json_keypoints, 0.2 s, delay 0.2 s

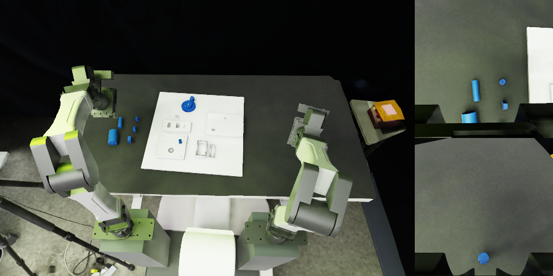R 320 -352 66, 68 -21 -70, -30 -95 0, 28. L 371 336 128, 55 1 -83, 1 -100 0, 28. Camera -172 -42 878, 52 3 -85, 3 -100 -1
{"right": {"points": [238.4, -326.5, 150.7, 326.9, -329.2, 66.2, 312.2, -375.3, 66.1]}, "left": {"points": [305.0, 335.5, 228.1, 371.3, 312.1, 127.8, 370.9, 360.5, 127.9]}}

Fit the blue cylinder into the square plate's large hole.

{"right": {"points": [263.2, -332.0, 144.8, 349.9, -332.3, 58.0, 334.4, -381.5, 58.0]}, "left": {"points": [305.4, 335.4, 228.0, 371.5, 312.2, 127.7, 371.1, 360.2, 127.8]}}
